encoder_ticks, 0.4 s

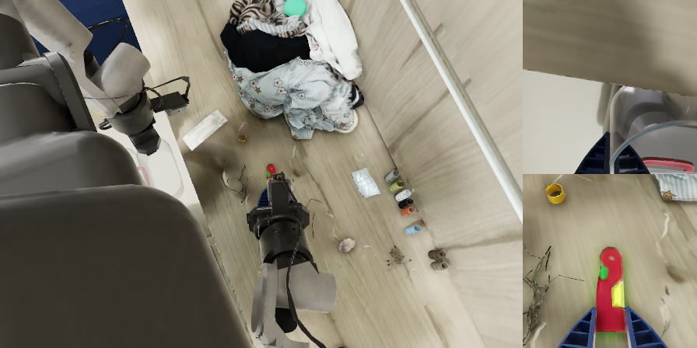R joints -18 -18 55 -95 150 -43 72, 254 125 11, 21 68 -70, 94 -33 -4, 22. L joints 13 83 -52 -121 -144 -40 -153, 40 358 -21, -7 -6 -100, 20 -98 4, 3. Camera 157 -24 909, 10 22 -97, 91 -41 0
1841,1846,2671,972,3753,1563,2871,22,2199,2996,1452,676,408,1594,304,3

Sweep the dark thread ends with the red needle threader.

1780,1843,2699,1000,3677,1554,2805,0,2194,2965,1450,677,389,1568,296,0
